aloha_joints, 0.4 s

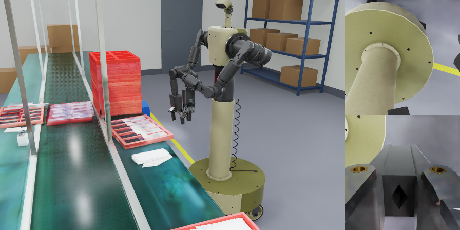R joints -72 98 41 -97 17 99 -59, 307 7 94, 4 28 -96, 91 38 15, 0. L joints -114 -115 145 -73 -15 107 -89, 394 49 94, -13 -6 -99, 43 -90 0, 78. Torso joints 216. Base. Camera 883 1913 849, -22 -91 -34, -97 23 0
[-1.981, -2.000, 2.536, -1.280, -0.262, 1.863, -1.546, 1.00, -1.262, 1.709, 0.717, -1.685, 0.296, 1.729, -1.027, 0.00, 0.216, 0.000, 0.000, 0.000]

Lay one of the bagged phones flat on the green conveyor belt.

[-1.982, -2.000, 2.536, -1.280, -0.262, 1.863, -1.545, 1.00, -1.262, 1.709, 0.717, -1.685, 0.296, 1.729, -1.027, 0.00, 0.216, 0.015, -0.012, -0.012]
